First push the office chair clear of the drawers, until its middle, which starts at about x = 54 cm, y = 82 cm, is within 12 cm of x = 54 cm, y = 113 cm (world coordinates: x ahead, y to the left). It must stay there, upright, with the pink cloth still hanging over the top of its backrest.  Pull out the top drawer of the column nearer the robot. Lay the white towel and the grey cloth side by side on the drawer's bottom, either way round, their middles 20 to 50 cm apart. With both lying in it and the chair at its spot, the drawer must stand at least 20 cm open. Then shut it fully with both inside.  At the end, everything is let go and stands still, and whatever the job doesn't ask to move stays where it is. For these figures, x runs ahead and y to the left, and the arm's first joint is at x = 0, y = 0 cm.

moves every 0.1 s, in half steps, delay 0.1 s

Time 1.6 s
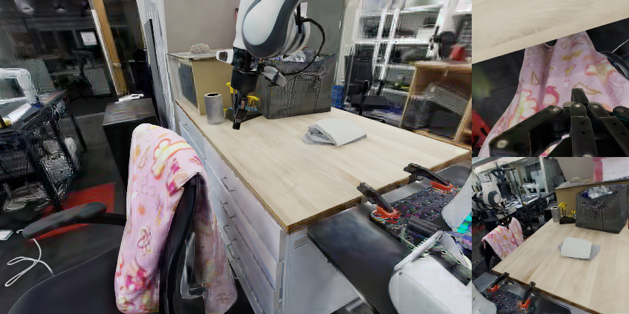C528 R495566415475597507513511401000e591437360

R383588508512460516500
R384578507509472516500
R384570503508478514500
R411548503505484511500
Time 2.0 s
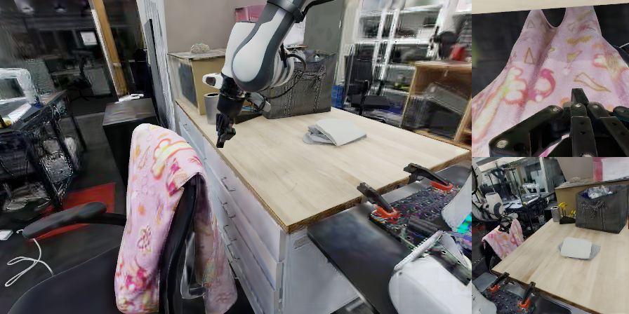C528 R480580414467594506531517407000e581447370

R440528509505490506500
R466510515505494504500
R481496518505496504500
R488492518507496503500
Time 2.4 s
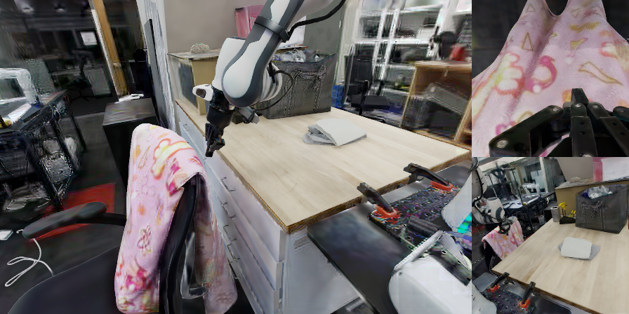C528 R472585413464593505534518408000e576453374

R492494516506496501500
R494496512
R496500505
hold
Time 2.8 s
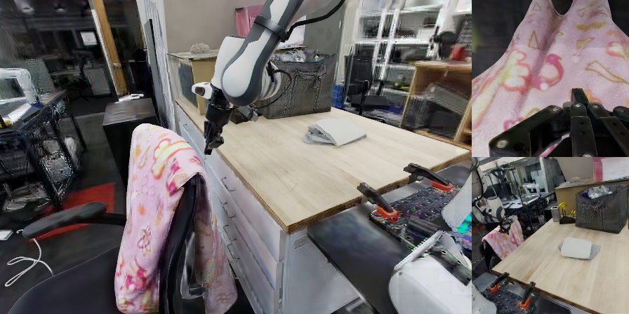C528 R471584415463593507536521409000e576453374

hold
hold
hold
hold
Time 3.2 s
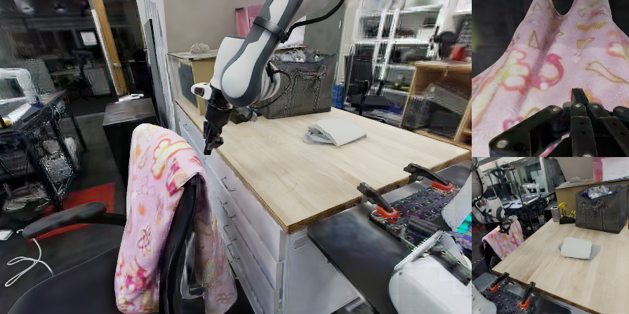C528 R471584415464593507536521409000e575454374

R483498493500500503500
R463498482499500506500
R447498474500502507500
R436500470501502509500
R429502467500506510500
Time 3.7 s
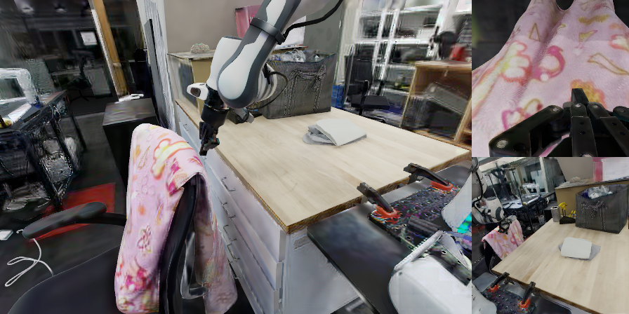C528 R467584413461592507537522410000e573455373

R427502467500506510500
R414502463499508513500
R392494452497508517500
R370486443498508521500
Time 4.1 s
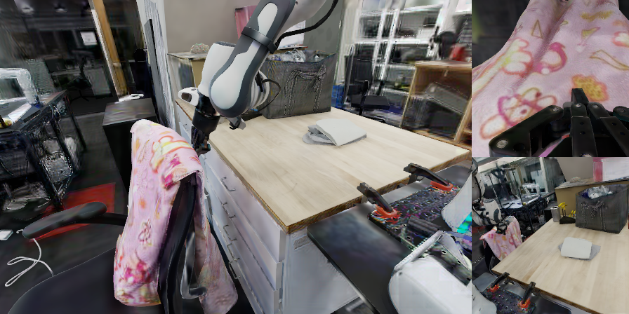C528 R460586409460591508535523409000e569458371

R350476435498506524500
R327474420497506530500
R309474406496506532500
R298474394495506533500
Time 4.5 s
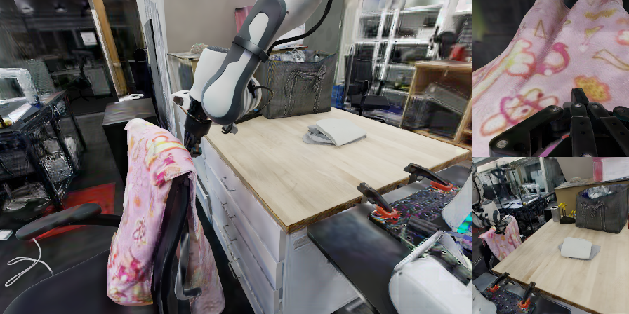C528 R453587408458590511533526409000e564462369

R293474388495506533500
R297472385493504535500
R301470387493506535500
R309468396493506535500
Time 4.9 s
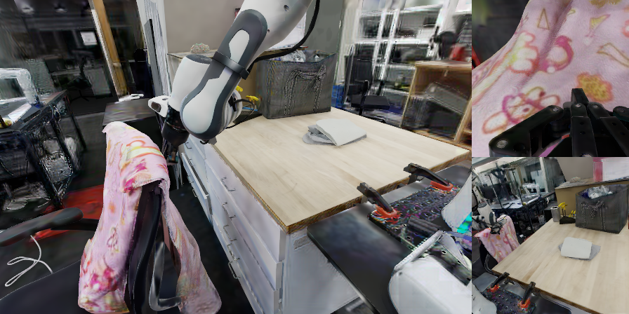C528 R436588400451586512529529409000e556470364

R319468406495508533500
R328466419496508532500
R335464429495508531500
R341464437495508531500
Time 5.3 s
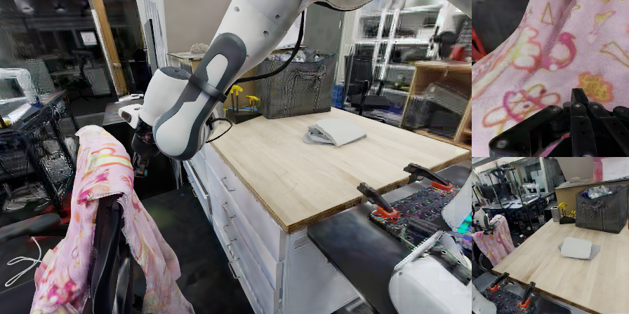C528 R417588387443582512526531409000e548481358

R346464443494510529500
R347464445494510529500
R347462445494510529500
R377462456493508525500
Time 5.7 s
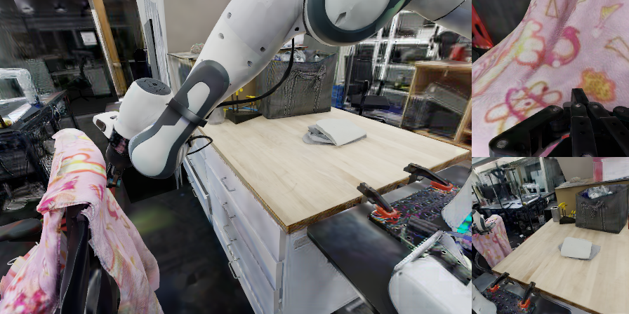C528 R401589380438577513522534408000e542494352

R405460465492506523500
R432460475491506519500
R455462486491506514500
R469466495490506510500
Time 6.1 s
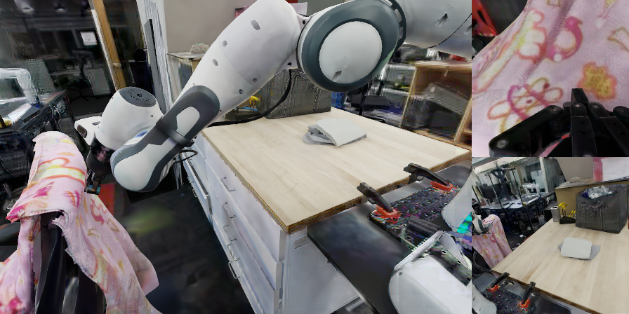C528 R391588376433573514520536409000e540506349

R477468502490508507500
R482468503492506506500
R484470504495504506500
R485470503497504507500
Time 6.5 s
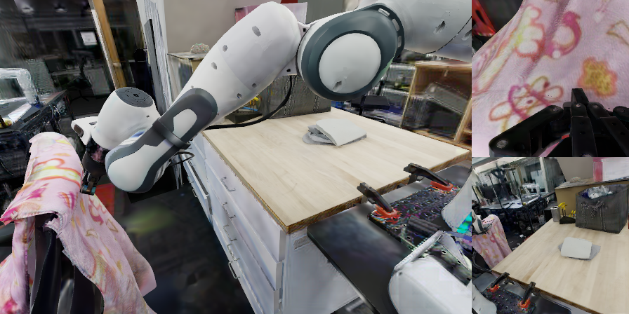C528 R390588375432572513518533407000e540509348

R486470505497502507500
R486470505497502507500
R486470505497502507500
R486470505497502507500
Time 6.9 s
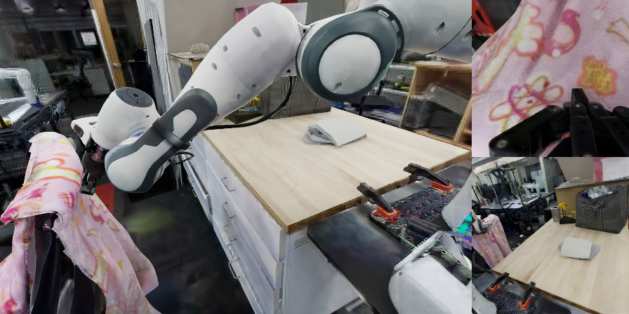C528 R389588375432572513517533407000e540509348

R486470505497502507500
R488470504497502507500
R488470504497502507500
R488470504497502507500
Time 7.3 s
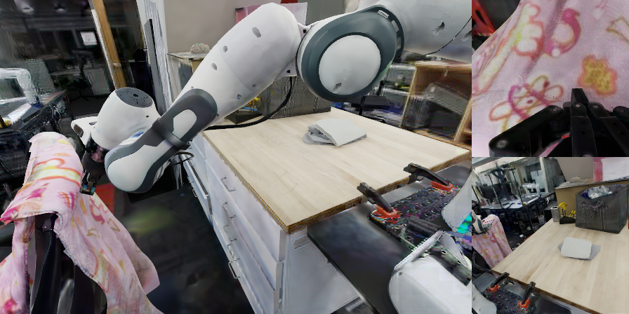C528 R389588375432572513517533407000e540509348

R488470504497502507500
R488470504497502507500
R488470504497502507500
R488470504497502507500
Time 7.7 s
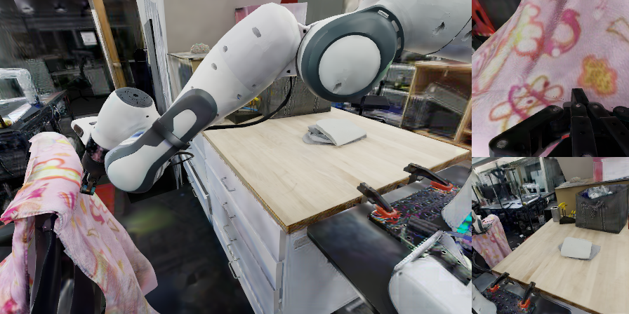C528 R389588375432572513517533407000e540509348

R488470504497502507500
R488470504497502507500
R488470504497502507500
R488470504497502507500
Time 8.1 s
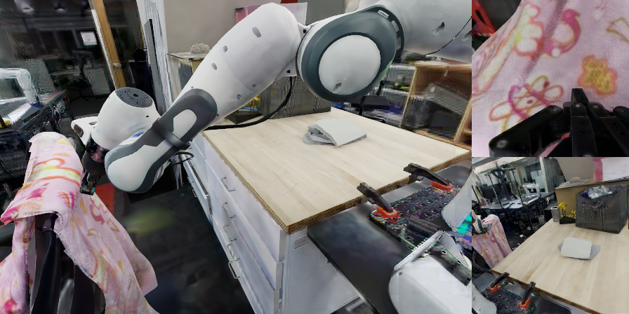C528 R389588375432572513517533407000e540509348

R488470504497502507500
R488470504497502507500
R488470504497502507500
R488470504497502507500
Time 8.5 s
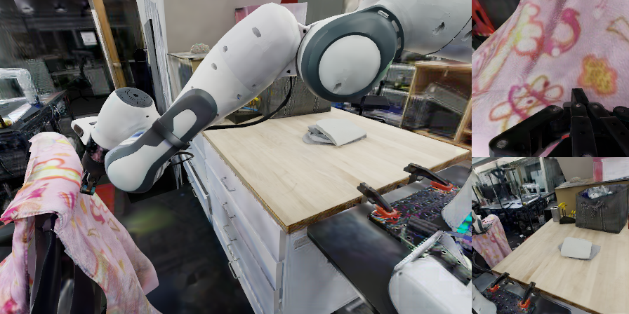C528 R389588375432572513517533407000e540509348

R488470504497502507500
R488470504497502507500
R488470504497502507500
R488470504497502507500
R488470504497502507500
